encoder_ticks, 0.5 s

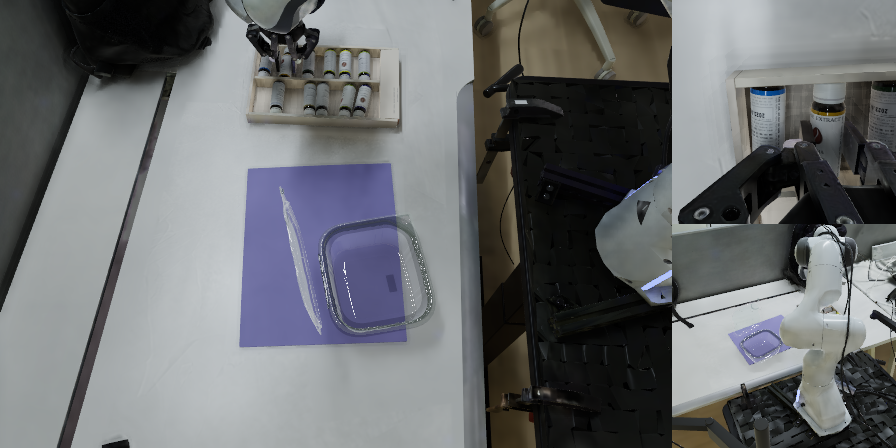R joints -31 56 -3 -84 4 140 -125, 589 -389 20, 0 0 -100, -100 4 0, 22. Camera 436 378 842, 3 -46 -89, -100 -7 0
1695,2685,2019,1091,2099,3636,630,22

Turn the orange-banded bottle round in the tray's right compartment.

1750,2603,1954,1037,2147,3619,881,0
